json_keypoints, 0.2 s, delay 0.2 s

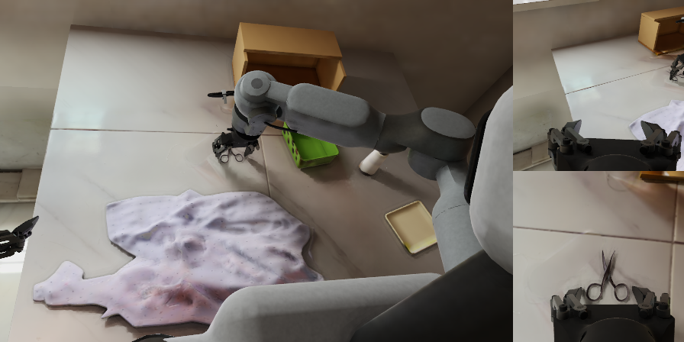R 557 20 9, 18 3 -98, 12 -99 -1, 77. L 298 447 227, 75 -31 -58, -39 -92 -1, 89. Camera -12 202 857, 51 -24 -83, -12 -97 21
{"right": {"points": [536.3, 17.2, 127.4, 551.6, 68.6, 9.6, 563.3, -27.9, 9.0]}, "left": {"points": [207.8, 484.3, 296.2, 277.0, 396.3, 226.5, 319.8, 497.0, 227.7]}}

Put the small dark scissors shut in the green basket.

{"right": {"points": [531.5, 14.5, 129.5, 549.7, 47.9, 11.6, 557.0, -13.1, 11.4]}}
